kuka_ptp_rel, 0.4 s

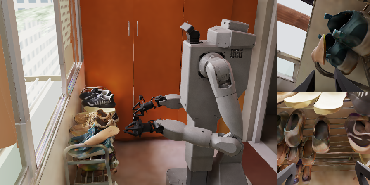R joints 31 -3 -2 125 -3 -26 0, 444 -240 9, 93 0 -38, 0 -100 0, 89. L joints -15 19 -19 -117 -56 40 -15, 522 218 100, 96 29 8, 17 -32 -93, 28. Torso joints -380. Base. Camera 572 1660 857, -8 -94 -34, -100 8 0

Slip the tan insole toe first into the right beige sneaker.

L: PTP_REL {A1 2.94, A2 -1.81, A3 1.74, A4 4.98, A5 -4.74, A6 -3.26, A7 0.33}
